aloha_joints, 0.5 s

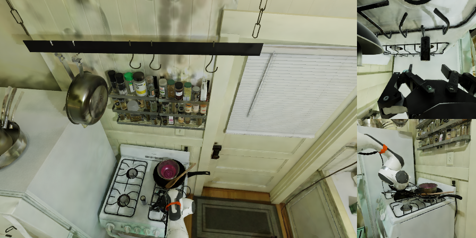R joints 32 -20 -27 -154 72 125 -130, 407 222 118, 12 88 -46, -99 12 -3, 80. Camera -64 -77 1537, 66 14 -74, 22 -98 0
[0.561, -0.341, -0.472, -2.681, 1.256, 2.180, -2.266, 0.92]

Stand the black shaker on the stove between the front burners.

[0.543, -0.357, -0.479, -2.679, 1.196, 2.155, -2.212, 0.92]
